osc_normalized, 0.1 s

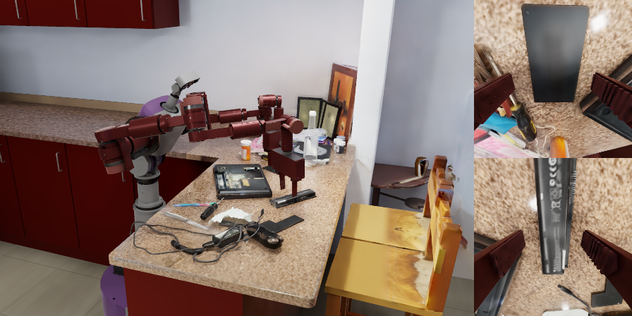R 631 -91 52, 6 6 -100, 78 -63 0, 70. L 496 235 47, 1 -1 -100, -49 -87 0, 92. Camera 983 -1678 778, -32 88 -34, 94 34 0

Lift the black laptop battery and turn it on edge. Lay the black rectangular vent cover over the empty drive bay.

[-0.007, 0.000, -0.042, 0.001, 0.011, 0.009, -0.52, 0.000, -0.008, -0.045, 0.000, 0.000, 0.000, -1.00]
